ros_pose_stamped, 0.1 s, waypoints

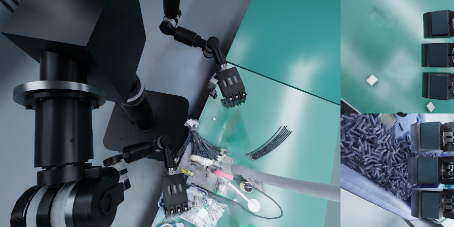R 321 -454 14, -11 -18 -98, 28 94 -21, 14, tips -112 -72 125, -90 -88 120, -67 -106 120, -45 -125 114. L 453 88 103, 0 12 -99, 92 -38 -5, 31, tips -112 68 129, -100 102 127, -78 123 128, -54 140 120. Base. Camera 253 -315 920, -6 31 -95, 98 19 0
right_pose: {position: {x: 0.3214, y: -0.4543, z: 0.0138}, orientation: {x: -0.147, y: -0.983, z: 0.100, w: 0.042}}
right_gripper: {position: 0.0137}
right_thumb: {thumb_x: -0.1116, thumb_y: -0.0719, thumb_z: 0.1252}
right_index: {index_x: -0.0905, index_y: -0.0882, index_z: 0.1200}
right_middle: {middle_x: -0.0669, middle_y: -0.1061, middle_z: 0.1203}
right_ring: {ring_x: -0.0451, ring_y: -0.1250, ring_z: 0.1136}
left_pose: {position: {x: 0.4533, y: 0.0881, z: 0.1032}, orientation: {x: -0.829, y: -0.556, z: -0.033, w: 0.052}}
left_gripper: {position: 0.0310}
left_thumb: {thumb_x: -0.1121, thumb_y: 0.0676, thumb_z: 0.1293}
left_index: {index_x: -0.1005, index_y: 0.1024, index_z: 0.1273}
left_middle: {middle_x: -0.0781, middle_y: 0.1229, middle_z: 0.1279}
left_ring: {ring_x: -0.0545, ring_y: 0.1402, ring_z: 0.1199}
base: {forward: 0.0000, left: 0.0000, turn_left: 0.000}

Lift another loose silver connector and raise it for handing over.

right_pose: {position: {x: 0.3196, y: -0.4541, z: 0.0131}, orientation: {x: -0.147, y: -0.983, z: 0.104, w: 0.045}}
right_gripper: {position: 0.0133}
right_thumb: {thumb_x: -0.1117, thumb_y: -0.0717, thumb_z: 0.1253}
right_index: {index_x: -0.0906, index_y: -0.0883, index_z: 0.1200}
right_middle: {middle_x: -0.0671, middle_y: -0.1064, middle_z: 0.1204}
right_ring: {ring_x: -0.0452, ring_y: -0.1251, ring_z: 0.1136}
left_pose: {position: {x: 0.4534, y: 0.0888, z: 0.1029}, orientation: {x: -0.830, y: -0.555, z: -0.032, w: 0.052}}
left_gripper: {position: 0.0304}
left_thumb: {thumb_x: -0.1125, thumb_y: 0.0682, thumb_z: 0.1288}
left_index: {index_x: -0.1002, index_y: 0.1020, index_z: 0.1269}
left_middle: {middle_x: -0.0778, middle_y: 0.1224, middle_z: 0.1276}
left_ring: {ring_x: -0.0542, ring_y: 0.1398, ring_z: 0.1197}
